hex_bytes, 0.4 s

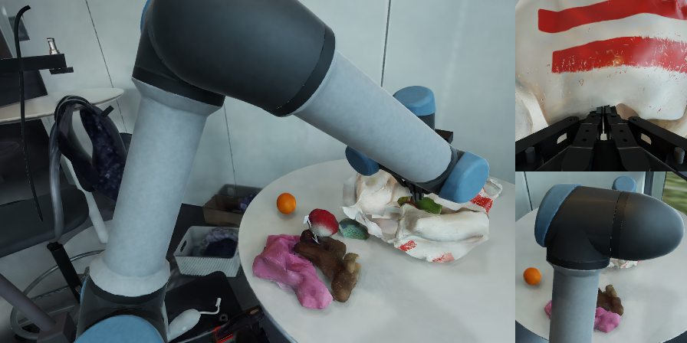R 378 399 619, 31 91 27, 64 1 -77, 1. Camera 546, -4 44 90, 100 9 0

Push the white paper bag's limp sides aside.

B686DBA827A47328D9FF6
